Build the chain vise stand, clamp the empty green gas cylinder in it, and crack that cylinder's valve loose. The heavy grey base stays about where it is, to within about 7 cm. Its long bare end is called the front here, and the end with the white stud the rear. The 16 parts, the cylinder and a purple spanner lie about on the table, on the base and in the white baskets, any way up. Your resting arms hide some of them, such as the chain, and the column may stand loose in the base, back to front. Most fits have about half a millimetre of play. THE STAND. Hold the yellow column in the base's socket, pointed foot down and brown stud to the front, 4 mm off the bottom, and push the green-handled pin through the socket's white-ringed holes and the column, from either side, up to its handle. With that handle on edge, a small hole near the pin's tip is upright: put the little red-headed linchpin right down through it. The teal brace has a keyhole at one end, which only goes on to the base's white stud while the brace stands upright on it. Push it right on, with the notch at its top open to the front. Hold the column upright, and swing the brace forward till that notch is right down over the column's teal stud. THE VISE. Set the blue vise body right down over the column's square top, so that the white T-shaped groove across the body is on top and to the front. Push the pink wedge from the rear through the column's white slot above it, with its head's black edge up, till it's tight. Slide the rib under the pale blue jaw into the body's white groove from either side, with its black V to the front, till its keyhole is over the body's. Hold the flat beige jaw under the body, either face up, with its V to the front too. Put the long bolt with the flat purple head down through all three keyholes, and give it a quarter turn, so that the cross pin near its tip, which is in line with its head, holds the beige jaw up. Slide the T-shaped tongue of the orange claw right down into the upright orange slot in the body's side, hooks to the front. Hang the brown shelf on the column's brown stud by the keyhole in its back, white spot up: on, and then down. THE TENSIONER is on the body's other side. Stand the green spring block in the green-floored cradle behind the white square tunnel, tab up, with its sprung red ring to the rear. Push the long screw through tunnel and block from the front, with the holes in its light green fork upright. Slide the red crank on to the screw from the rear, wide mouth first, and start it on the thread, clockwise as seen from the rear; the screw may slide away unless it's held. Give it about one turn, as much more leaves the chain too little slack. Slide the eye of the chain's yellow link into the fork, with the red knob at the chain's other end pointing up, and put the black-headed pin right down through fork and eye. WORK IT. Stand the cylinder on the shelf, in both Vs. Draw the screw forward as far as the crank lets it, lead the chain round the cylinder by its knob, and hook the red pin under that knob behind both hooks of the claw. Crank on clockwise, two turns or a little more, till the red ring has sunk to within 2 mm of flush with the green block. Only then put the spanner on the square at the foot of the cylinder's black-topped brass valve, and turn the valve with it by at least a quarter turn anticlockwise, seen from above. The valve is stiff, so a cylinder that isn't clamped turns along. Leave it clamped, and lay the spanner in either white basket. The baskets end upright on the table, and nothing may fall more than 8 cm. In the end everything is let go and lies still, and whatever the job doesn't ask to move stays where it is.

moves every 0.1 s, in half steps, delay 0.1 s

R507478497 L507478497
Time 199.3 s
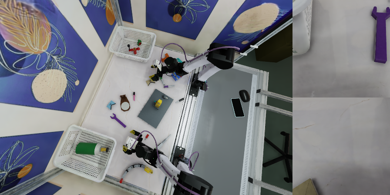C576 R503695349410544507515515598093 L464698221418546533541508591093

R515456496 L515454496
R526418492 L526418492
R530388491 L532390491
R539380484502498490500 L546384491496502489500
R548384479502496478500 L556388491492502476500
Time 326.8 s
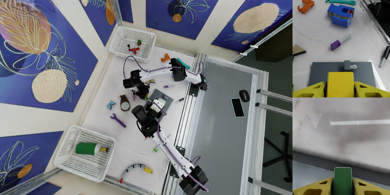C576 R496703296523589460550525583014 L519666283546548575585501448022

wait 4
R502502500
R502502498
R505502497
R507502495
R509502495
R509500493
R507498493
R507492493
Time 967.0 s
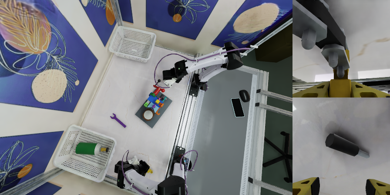C576 R552699341508593535421484560041 L501701171544584470555501583016

R500496488505440485500
R498496486504440487500
R496498485502438486500
R496498485502438486500
R496500487504438487500
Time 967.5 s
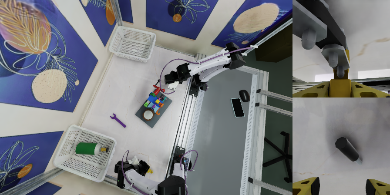C576 R552698338502592539405490529041 L501701171544584470555501583016

R494502487504438487500
R496510489504438487500
R495514491504438487500
R495512495504454490500
R494506497503468494500
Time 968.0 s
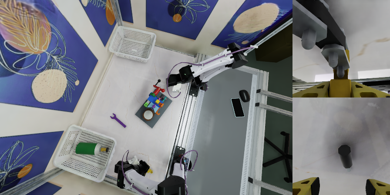C576 R552699336495592540400497495041 L501701171544584470555501583016

R492502497500482498500
R496500497500488498500
R498502498500490498500
R498502498500492498500
R500502498500494498500
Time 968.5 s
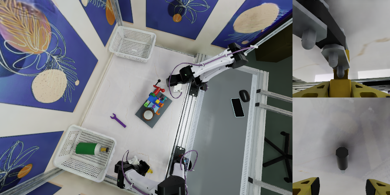C576 R551699336493592540401498487041 L501701171544584470555501583016

hold
hold
hold
hold
R498516510502502500494
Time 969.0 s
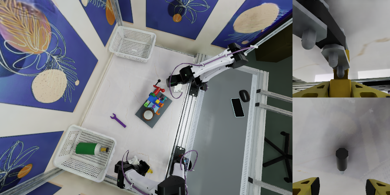C576 R551700335493592540401499484041 L501701171544584470555501583016

R499530516502504500494
R499536518502506500500
R495534519500506500500
R491530517
R491530515
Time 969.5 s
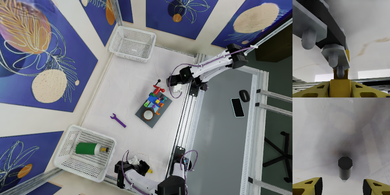C576 R552704337492591540401498485036 L501701171544584470555501583016

R494526511
R494524511
R496522512
R498524512
R498526512
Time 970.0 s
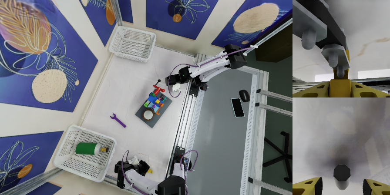C576 R551708339492591540401497485036 L501701171544584470555501583016

R498520510
R499514506
R499510504
R501510504
R503510505501504496500
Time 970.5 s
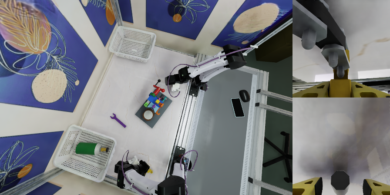C576 R550709340491591540401497485036 L501701171544584470555501583016

R505510505501504494500
R505508505501504496500
R503504505
R500500502
R500500500500502500464
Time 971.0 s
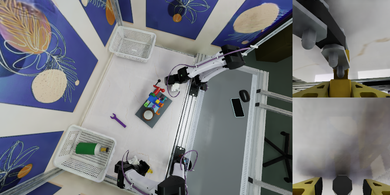C576 R551710340493591540401499486036 L501701171544584470555501583016

R500500500500502500464
R500500500500500500486
R500500500500500500486
R500500500500500500486
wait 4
R500476498 L502484502500498500490
R498452498498502500490 L504470503500496498490
R492424489490502500490 L510466514500492498490
R483404479481504503490 L522464524499486496490
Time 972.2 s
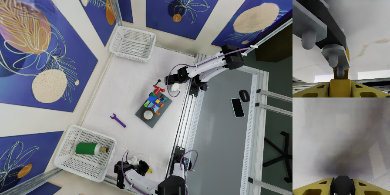C576 R550708340494591540401500486014 L500701172543585470554502584016

R486400471475504502490 L539466533499482492490
R498406465472502497490 L548468542500478490490
R506410461468502495490 L553470549500474490490
R507408459466502496490 L560474552500470490490
R510428465472500497490 L558476540498476488490
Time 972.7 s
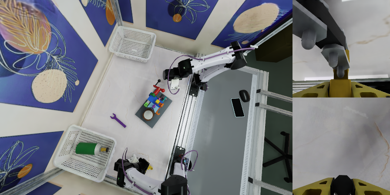C576 R543691337491595530401494490014 L501699178543587475545503589016

R506428464471500501490 L562478541498474486490
R502424462469500503490 L564478543498472486490
R491408458466500509490 L569478552498468486490
R494422465470498507490 L564478541498474486490
R492430462470498507490 L562478543498472486490
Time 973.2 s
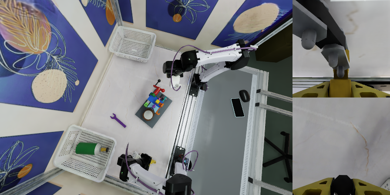C576 R539677332486598516401487493014 L506698186546587483531502595016

R486432461468498507490 L562478543499470484490
R473420457466496511490 L565478549499466484490
R476436462470496509490 L558478540499472484490
R472442461472496510490 L556478540499472484490
R468442458470494511490 L554478541498470486490
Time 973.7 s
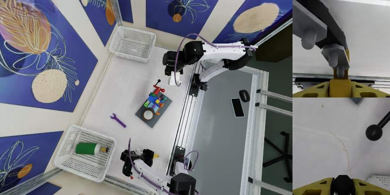C576 R533664328478597503403478497014 L511697195548587492516501599016

R452428458467496515490 L557478546496468485490
R461438463471496516490 L553478537496472485490
R458442461471494516490 L547478536498472486490
R454444458469494515490 L543480537498468486490
R436434457467496519490 L542480543498466486490
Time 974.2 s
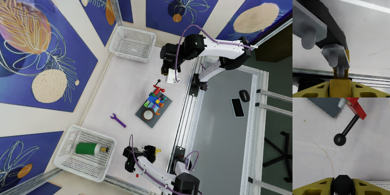C576 R525655324470595491405470500014 L514696202549587500501500600016

R447442463469496517490 L539482535498472486490
R446444459467496515490 L533482536498472488490
R440444456463496514490 L526484539498470488490
R427438450457496515490 L521482544498466489490
R450452457464498512490 L517484535499474492490
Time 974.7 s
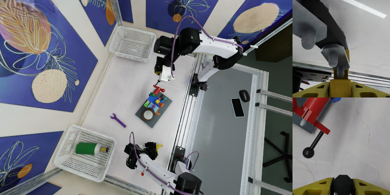C576 R513647320463590478407463504014 L517695209551586508484500599016

R450456449456498507490 L501482543501468494490
R443454442449496504490 L489478555501460496490
R450456449455496505490 L488480547501468496490
R462474445452496496490 L475478555503464496490
R475482439447496489490 L468476558501458494490
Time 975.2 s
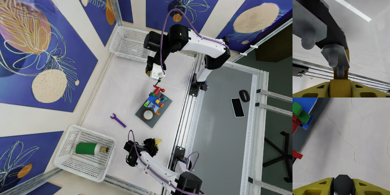C576 R501643315461584462408463512014 L515693217549585517466501594016

R472484433441496486490 L452472569501452494490
R474494433438496482490 L447474574501450492490
R487490445452496486490 L465484555500462490490
R487490445451496488490 L465480555500462488490
R485494445449496490490 L460476558500460488490
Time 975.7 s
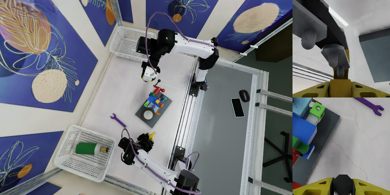C576 R496647308471576442404479521014 L506688227542586529444499583016

R484496449453496492490 L463476555502466490490
R479510452453496492490 L462472559502464490490
R473514455452496494490 L462468561502464488490
R473510457454496499490 L461468563502466490490
R474508461455496501490 L461462565502464490490
